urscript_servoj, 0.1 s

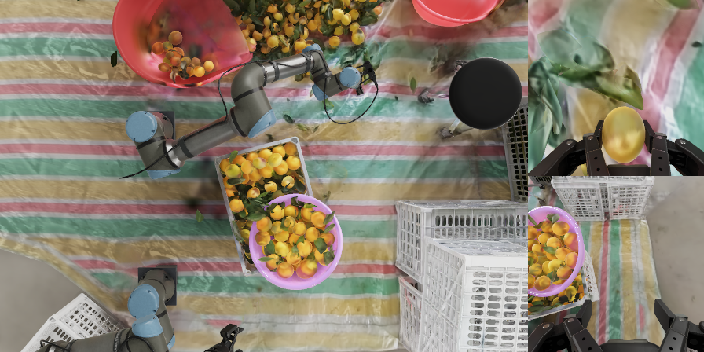R joints -73 -55 -110 -79 82 15, 377 -393 619, 46 -3 -89, -1 -100 3, 88. L joints -66 -164 -53 -35 90 -1, 883 566 26, 32 12 -94, 40 -91 2, 56. Camera 452 194 1990, 0 -3 -100, 100 0 0
servoj([-1.2716, -0.9657, -1.9215, -1.3858, 1.4296, 0.2657]) # right
rq_move(0) # right
servoj([-1.1570, -2.8645, -0.9199, -0.6052, 1.5634, -0.0177]) # left
rq_move(93) # left

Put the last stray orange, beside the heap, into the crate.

servoj([-1.1570, -2.8645, -0.9209, -0.6034, 1.5634, -0.0178]) # left
rq_move(211) # left
